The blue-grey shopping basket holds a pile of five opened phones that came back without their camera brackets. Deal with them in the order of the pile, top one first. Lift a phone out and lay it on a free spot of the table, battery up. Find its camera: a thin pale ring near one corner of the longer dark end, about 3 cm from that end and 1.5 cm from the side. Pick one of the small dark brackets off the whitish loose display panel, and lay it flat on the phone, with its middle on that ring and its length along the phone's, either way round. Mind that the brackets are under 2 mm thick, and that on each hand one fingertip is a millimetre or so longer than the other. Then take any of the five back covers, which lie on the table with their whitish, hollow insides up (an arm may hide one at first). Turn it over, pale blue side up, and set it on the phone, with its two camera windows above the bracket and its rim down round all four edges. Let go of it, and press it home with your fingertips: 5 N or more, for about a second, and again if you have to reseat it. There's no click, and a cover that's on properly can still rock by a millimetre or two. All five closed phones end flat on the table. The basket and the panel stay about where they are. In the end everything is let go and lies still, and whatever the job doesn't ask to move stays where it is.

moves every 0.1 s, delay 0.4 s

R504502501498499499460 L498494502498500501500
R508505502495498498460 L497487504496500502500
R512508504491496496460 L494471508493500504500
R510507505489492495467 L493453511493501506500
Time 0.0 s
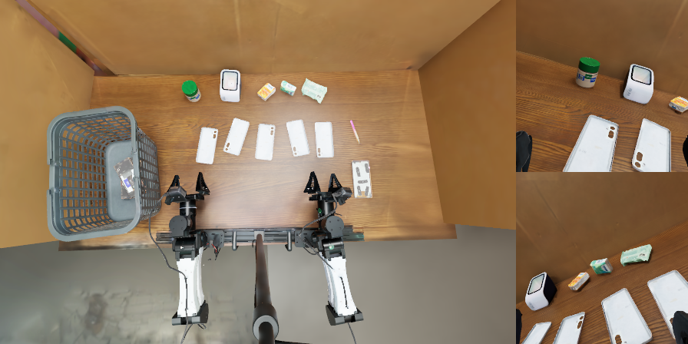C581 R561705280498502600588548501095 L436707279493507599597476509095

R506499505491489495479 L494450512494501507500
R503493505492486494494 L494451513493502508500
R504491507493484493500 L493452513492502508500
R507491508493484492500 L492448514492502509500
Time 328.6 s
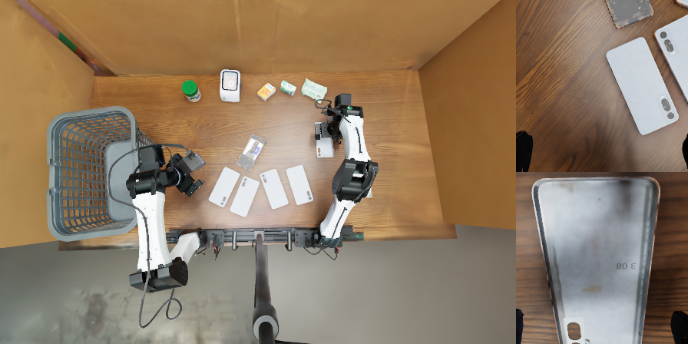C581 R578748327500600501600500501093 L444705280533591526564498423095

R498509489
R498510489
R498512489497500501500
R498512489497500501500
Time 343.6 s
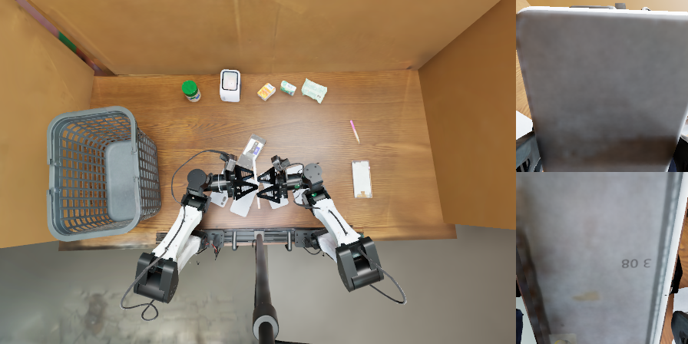C581 R499696266401502487494580560094 L500691272600503509508421439081

R517499503501506500500 L495500499
R526499503501509500500 L491500499
R530500503502513498500 L484503500
R531502502503514497500 L479507502498500501500
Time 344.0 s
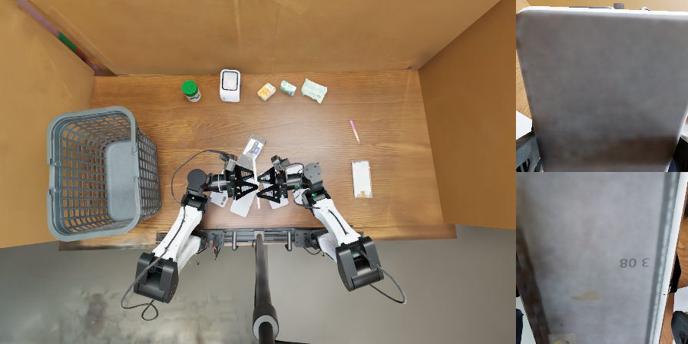C581 R500696266401503488495580560094 L500691272600503509508421439081

R529503504506516494500 L482514506498499504500
R528505507507518492500 L487516509500499506500
R527506509508518489500 L493517515504498508500
R527505511509518487500 L497520521505497510500
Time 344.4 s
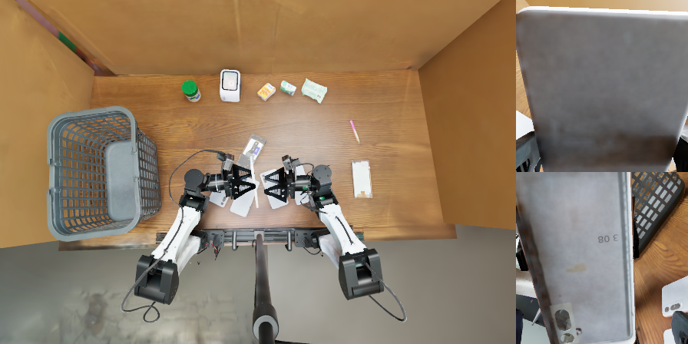C581 R508697268400505500504583555094 L497691273599503511509421440081

R527502514509517484500 L498526525504495512500
R527496517511515482500 L498528528503494515500
R527495518510514480500 L499528529503495517500
R528497517508513479500 L499528530503496519500
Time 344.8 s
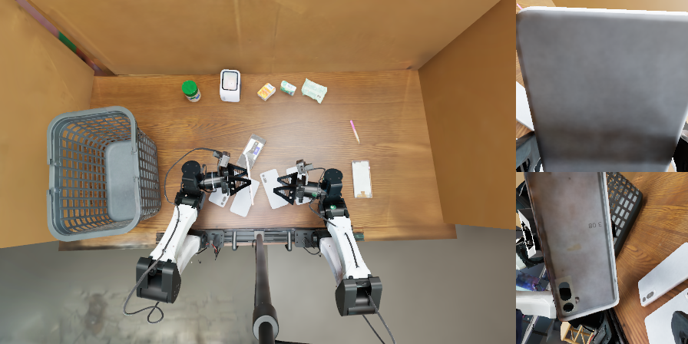C581 R517702268403515518522586545094 L494696276599511513516417446081

R529499517506511477500 L500529529502498521500
R530499517505510476500 L500531528501498523500
R531500517504509475500 L499531528501499524500
R531502516502508474500 L499532527500499525500
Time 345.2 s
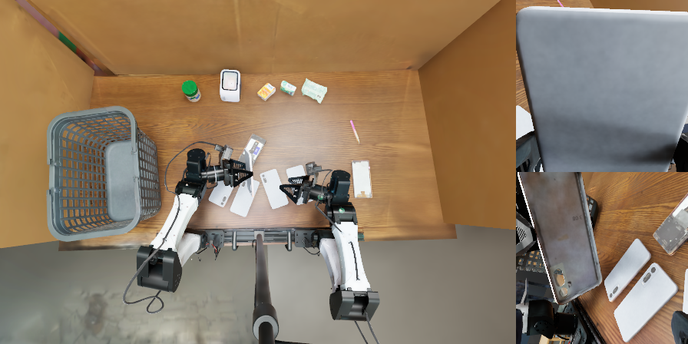C581 R526706271412534533544583535094 L493704284595527517532419451081

R531503515500507473500 L498532526500500526500
R531503515499507472500 L497532525499500527500
R531503514499506472500 L496531524498501527500
R531503513498505472500 L496531524498501527500
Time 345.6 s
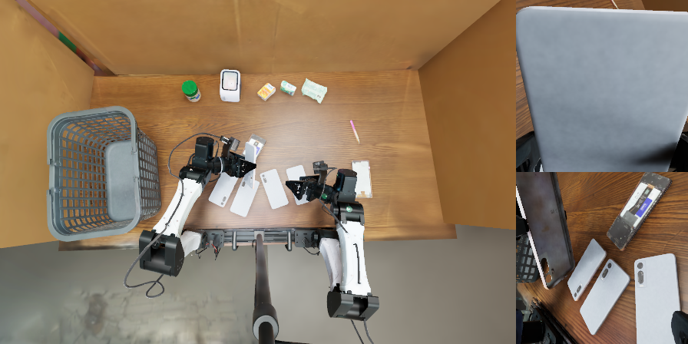C581 R534709273426554540566571525094 L494712292585550517552427455081

R529502511498503471500 L495531522497501527500
R528502511498502471500 L495530521497501528500
R528501511499501471500 L494530520497501528500
R529501511498501471500 L494529520497501528500
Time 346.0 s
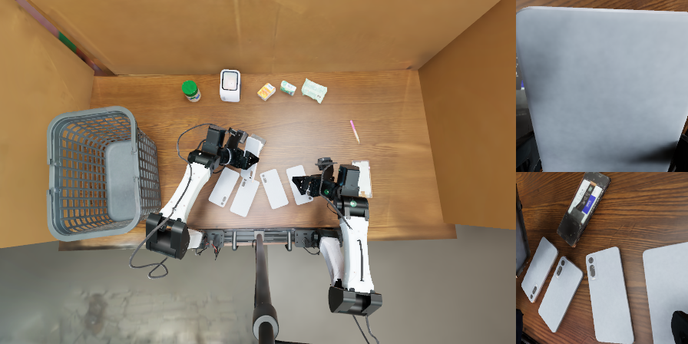C581 R544712276446574540584553514094 L494719299569571514569442457081

R529500510498501470500 L493530519497501528500
R528499510499500470500 L492530519497501528500
R521495508501500478500 L492533517497501527500
R515492507502500487500 L492536516497501527500
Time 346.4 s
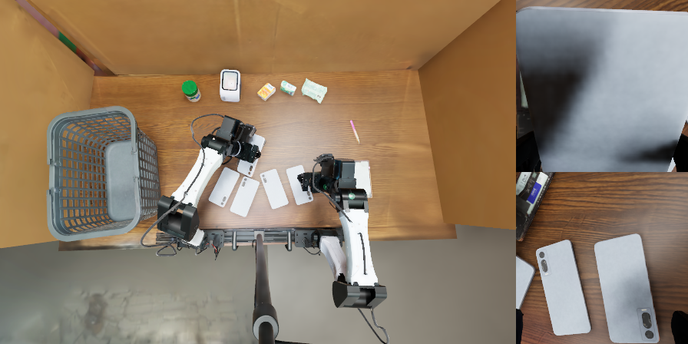C581 R551716278470589535595529509094 L495725305546588509582462457081

R509490505503500493500 L492539511497500520500
R504490504503499496500 L492538506498499514500
R501491504502499498500 L491534502498499509500
R500491504502498498500 L494525501498499506500
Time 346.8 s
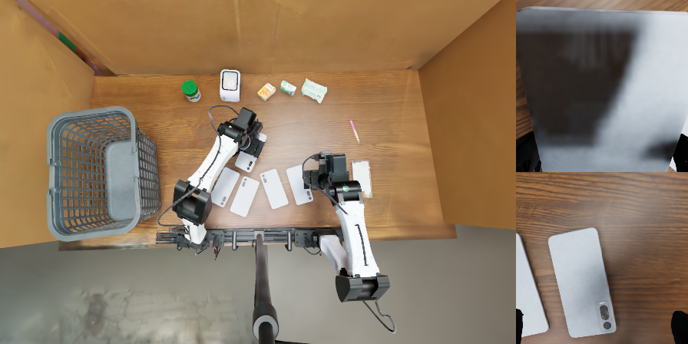C581 R557718280492595530599505509094 L495732311521598506588483456081

R499492503 L495526497497499505500
R499496502 L496528495496499504500
L496529494496499503500
L495530491495499503500
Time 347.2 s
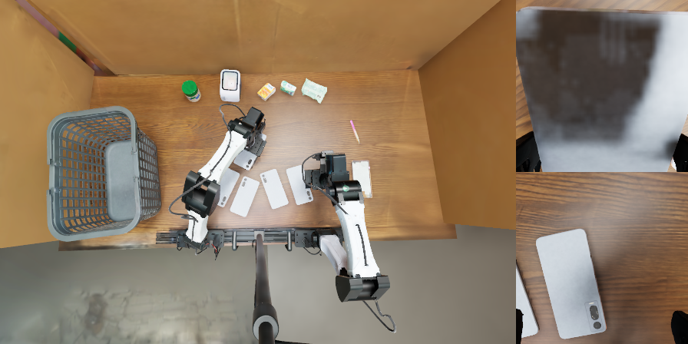C581 R559717280496595531600501508094 L494739314509599506589495455081

L494532489494499504500
L493532488493499504500
L493533488493499504500
L493530488494499504500
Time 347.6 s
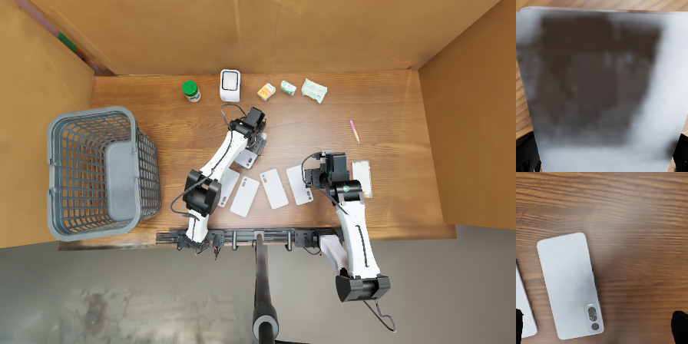C581 R559716281497595532600500509094 L495740316509599509589496455081

L493526488494499503500
L493524488494499503500
L494522489494499503500
L494522489494499503500
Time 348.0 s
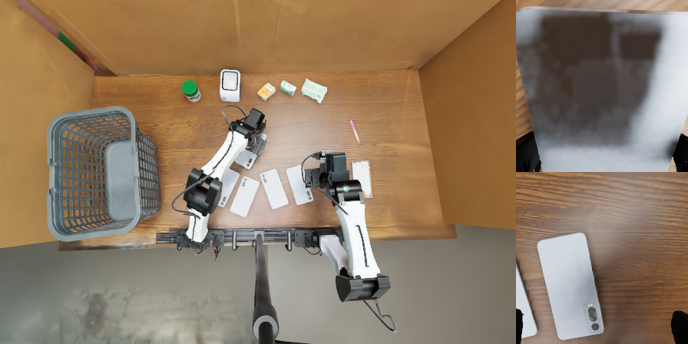C581 R559716281497595532600500510094 L495743316508599508589496455081

L494522489494499503500
L495519491495499503500
L497511494497499502500
L498504498
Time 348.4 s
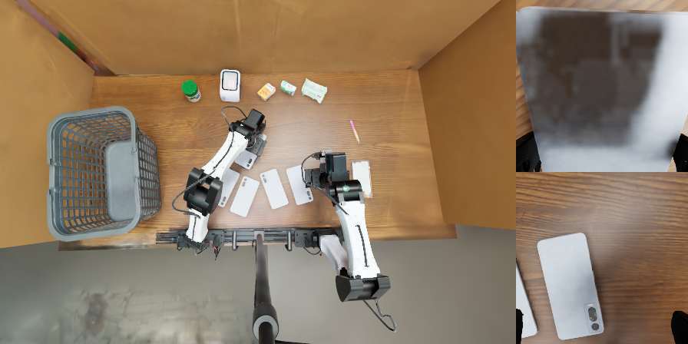C581 R559716281497595532600500510094 L494745315508599508589496455081

hold
hold
hold
hold
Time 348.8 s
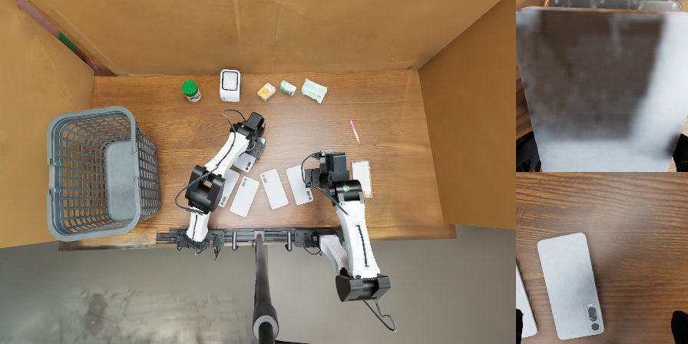C581 R559716281497595532600500510094 L493750313506600503589496455081

L500502501500500500509
L501505501
L501508501
L500510500
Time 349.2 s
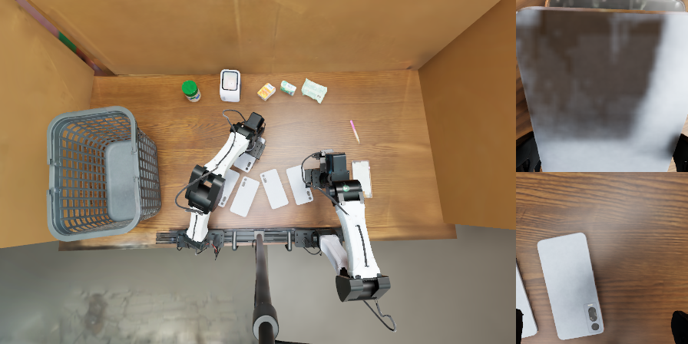C581 R559716281497595532600500510094 L493750313505600503589497455081

L501509500
L503505501499501499500
L505503502500501498500
L507500504501501496500
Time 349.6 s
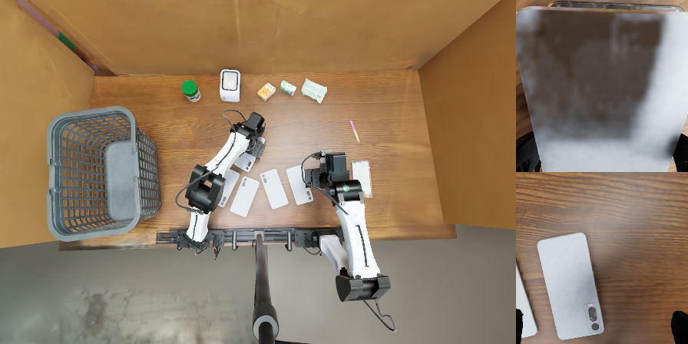C581 R559716281497595532600500510094 L493751314506600504589497455082

L508500504501501496500
L508500503500501496500
L507501501500501496500
L507501501499501497500
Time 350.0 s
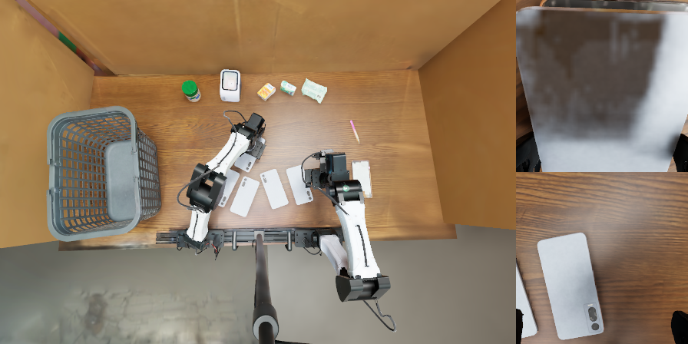C581 R559716281497595532600500510094 L493753314506600504589497456082

L506502500499501497500
L505503500499501497500
L506504501499501497500
L506505501
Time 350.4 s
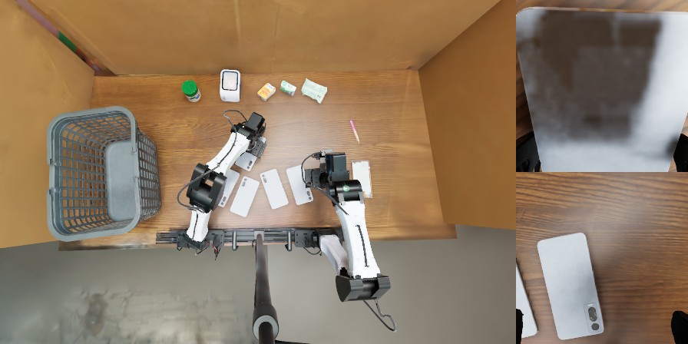C581 R559716281497595532600500510094 L494752315507600506589496455082

L505506501
L506506501
L506504501
L505503501
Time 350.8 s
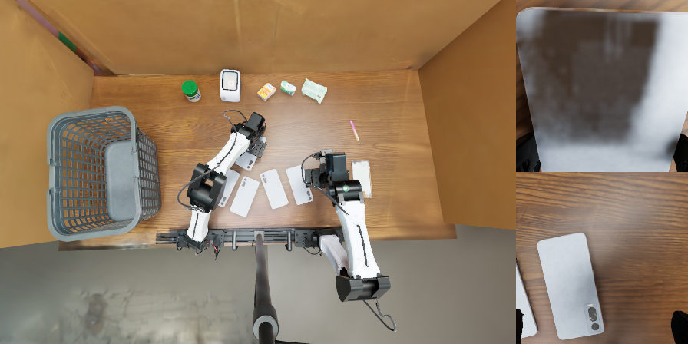C581 R559716281497595532600500510094 L495753315508600506589496455082

L505501501
L505501500
L505501500
L505501500
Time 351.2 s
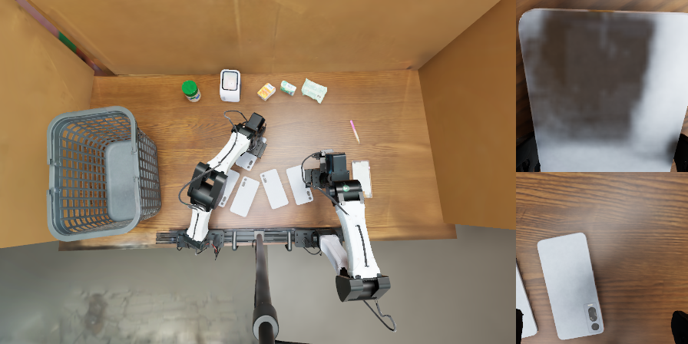C581 R559716281497595532600500510094 L495754315508600505589496455082

L505501500
L504500501
L503499501
L504499501
L503499501
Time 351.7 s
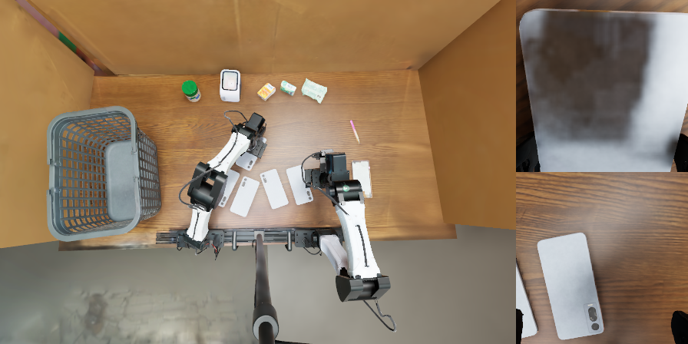C581 R559716281497595532600500510094 L495755315508600505589495455082

L503500501
L502500501
hold
hold
hold
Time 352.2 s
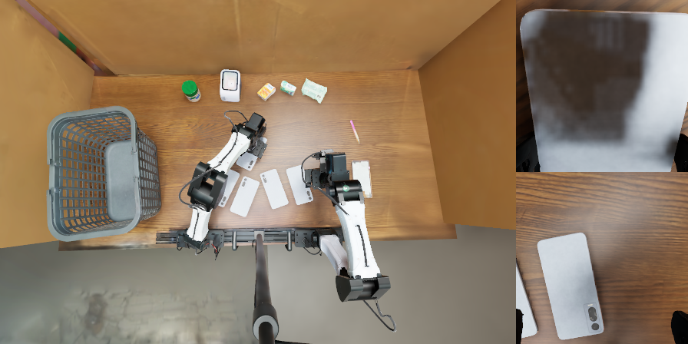C581 R559716281497595532600500510094 L496755315509599505589494455082

hold
L499500500500500501514
L499499501501500501508
L498499500
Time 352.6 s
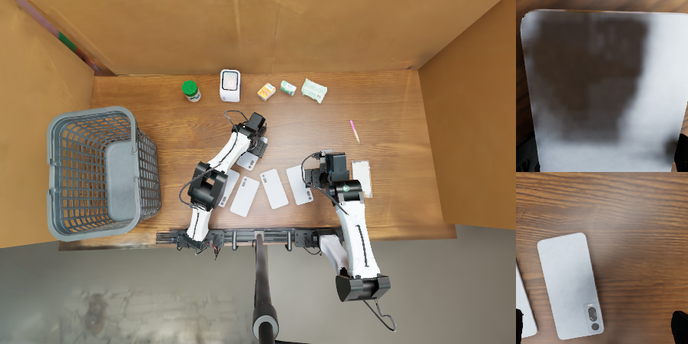C581 R559716281497595532600500510094 L496755315511599504589493455082

L497499500
L498494501502500501500
L498489502503500500500
L498490502
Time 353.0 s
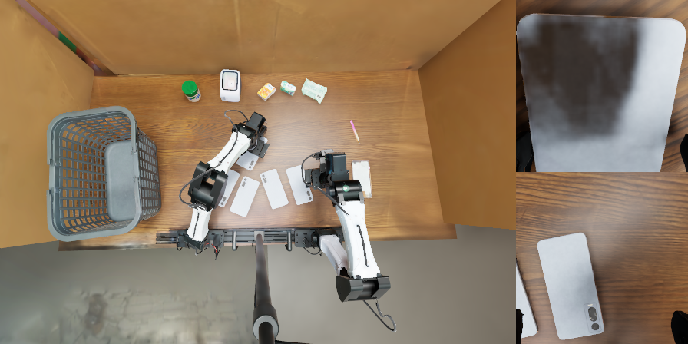C581 R559716281497595532600500510094 L497754316512599504589492455091

L498490502
L497490501
L497490501
L497490501
L497490501
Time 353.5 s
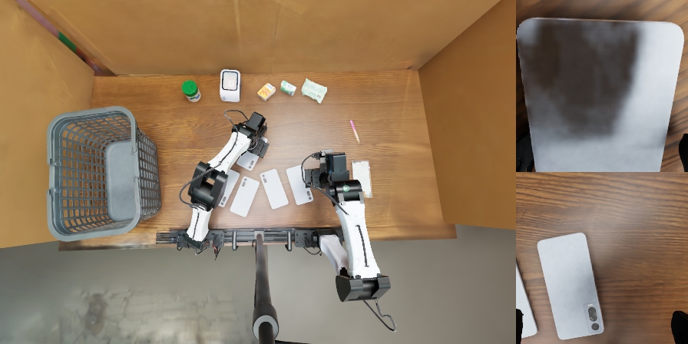C581 R559716281497595532600500510094 L497754316512599505589491455090

L497490501
L497491501
L497491501
L497493501
L498496500
L498500499
L498502499
L498501499
hold
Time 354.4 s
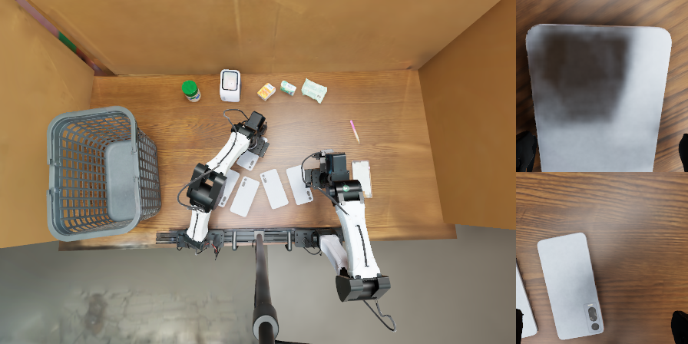C581 R559716281497595532600500510094 L497752316513599507589491455090

hold
hold
hold
L500501500502500504460
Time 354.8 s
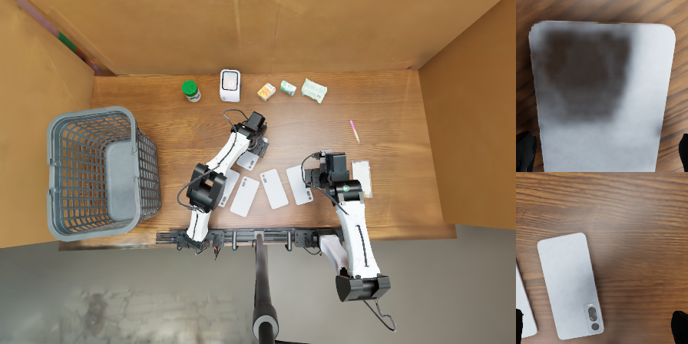C581 R559716281497595532600500510094 L497752316512599507589492455090

L500502500503501507460
L500502500503501506481
L501501499502500504500
L500504499500500503500
L499508498
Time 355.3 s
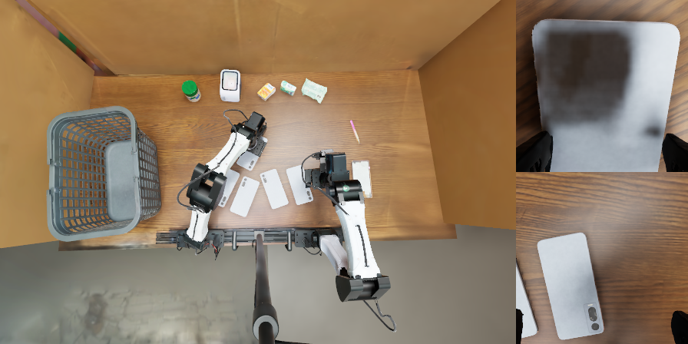C581 R559716281497595532600500510094 L496752316510599507589494455060

L500510497498499502500
L500513496497500502500
L501513496497500501500
L501516495496500502500
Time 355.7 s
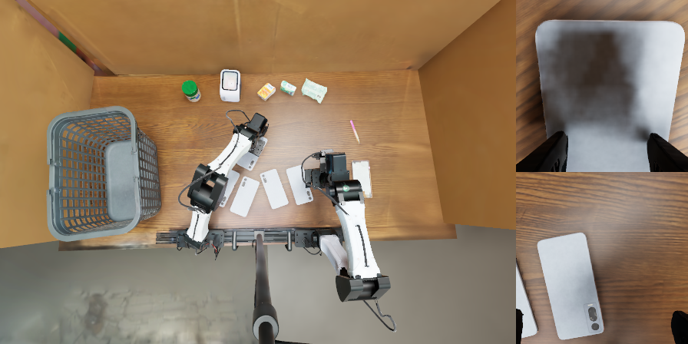C581 R559716281497595532600500510094 L496752316506599510589499453051

L500518494496500502500
L500519494496500502500
L500519494496500502500
L500519494496500502500
L500519495496500502500
L500518495496500502500
L500516495496499502500
L500516495496500502500
L500516496496500502500
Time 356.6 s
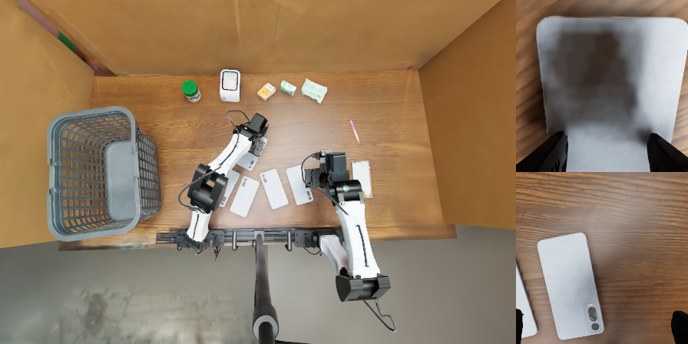C581 R559716281497595532600500510094 L496753316505599509589499454051

L500516496496500501500
L500515496496500501500
L500515495496499501500
L500515496497499501500
L500515496497499501500
L500515495496500501500
L500515495496500501500
L500515495496500501500
L500515496497500501500
L500515496497499501500
L500515495496499501500
L500515495496500501500
L500515495496500501500
L500515495497500501500
L500515496497499501500
L500515495496499501500
L502502498499500500500
L504489502502500498500
L506477505505500496500
L507464508508500495500
L504446502508500495500
L500429496507499495500
L500424496506499496540
L503427504507499495540
L507446510508499495524
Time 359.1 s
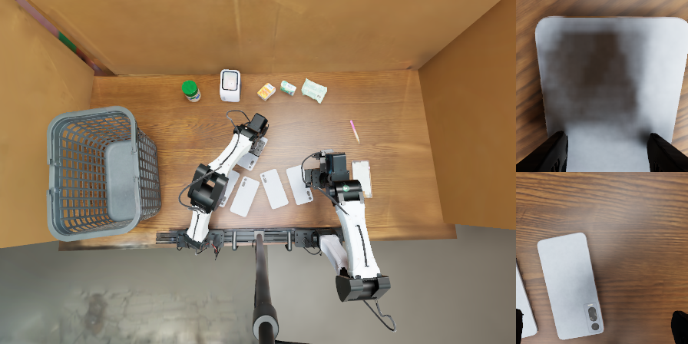C581 R559716281497595532600500510094 L496751316506599510588500453051

L507462509507499495505
L505473506506499496500
L504475505505499496500
L504475505505499496500
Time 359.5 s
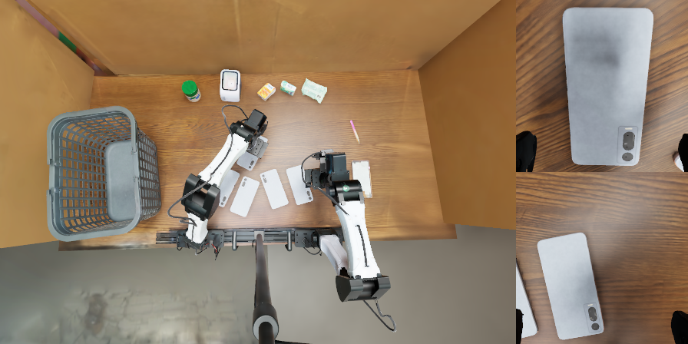C581 R559716281497595532600500510094 L494735314506599511588500453091

L504475505505499496500
L504477505505499497500
L503483504504499497500
L502492501
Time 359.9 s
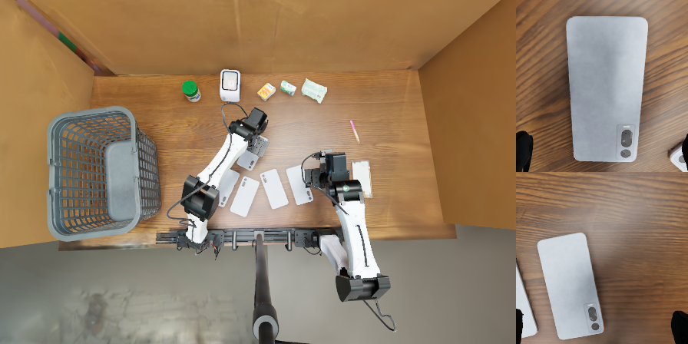C581 R559716281497595532600500510094 L495733314506599512588500453094

hold
L501503499
L501503499
L501503499
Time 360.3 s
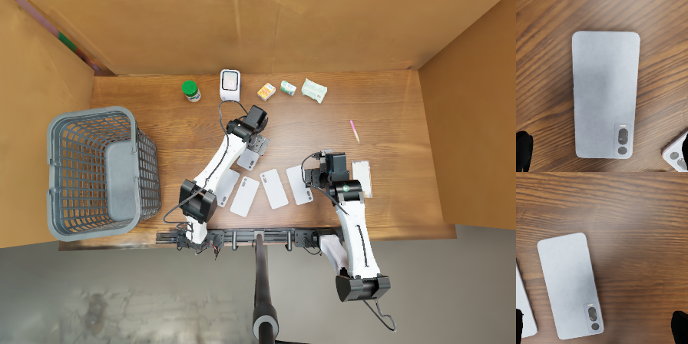C581 R559716281497595532600500510094 L496727315509598517589500454094

L500503499
L500502500
L500503499
L500502499
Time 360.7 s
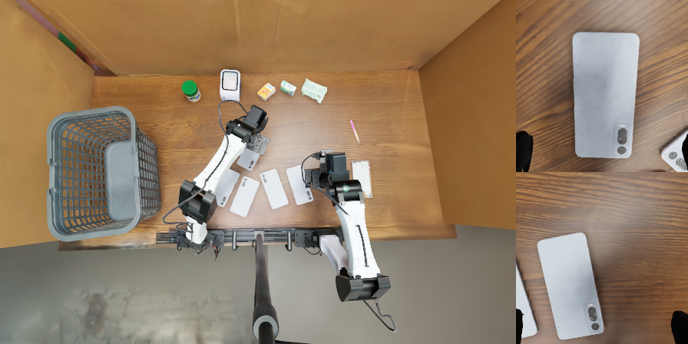C581 R559716281497595532600500510094 L496727315509598517589500454094

L500502499
L500502500
L500502500
L500502500
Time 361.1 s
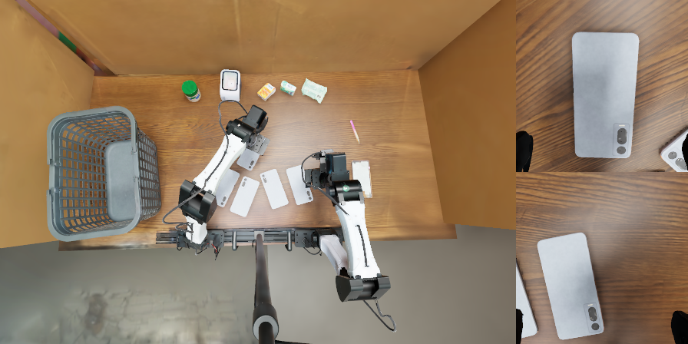C581 R559716281497595532600500510094 L496727315509598517589500454094

L500502500
L500502500
L500502500
L499502500
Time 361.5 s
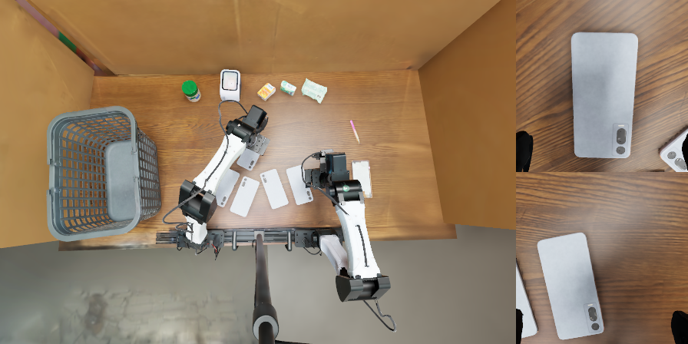C581 R559716281497595532600500510094 L496727315509598517589499454094

L499502500
L499502500
L499502500
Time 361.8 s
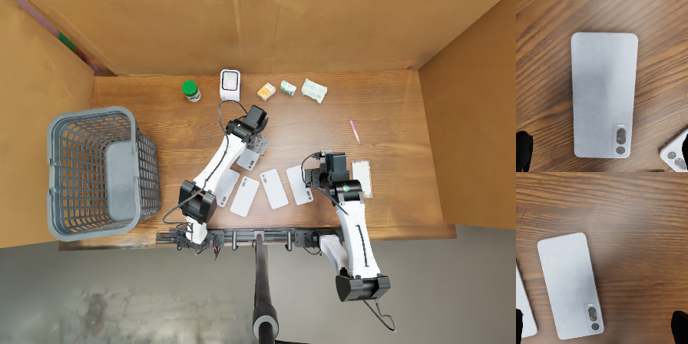C581 R559716281497595532600500510094 L496727315509598517589499454094

L500502500
done
